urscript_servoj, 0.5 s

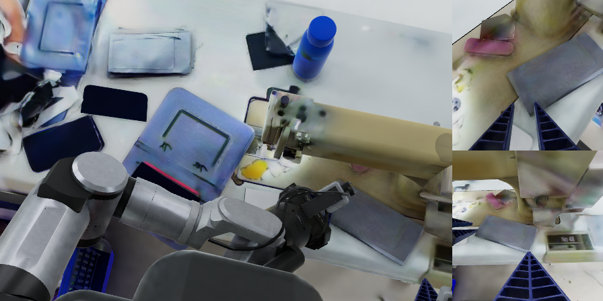R joints 63 -39 -9 -145 -23 23 -74, 198 -349 151, 77 0 -64, 0 -100 0, 0. L joints -59 12 -89 -88 8 55 22, 309 -175 33, 46 -50 -74, -74 -68 0, 31. Camera 139 -15 1134, 21 5 -98, 21 -98 0
servoj([1.0961, -0.6755, -0.1561, -2.5339, -0.4007, 0.3976, -1.2846]) # right
rq_move(255) # right
servoj([-1.0300, 0.2043, -1.5451, -1.5420, 0.1477, 0.9575, 0.3845]) # left
rq_move(179) # left

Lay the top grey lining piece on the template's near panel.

servoj([-1.0107, 0.1761, -1.5560, -1.4776, 0.1253, 0.9191, 0.3805]) # left
rq_move(176) # left
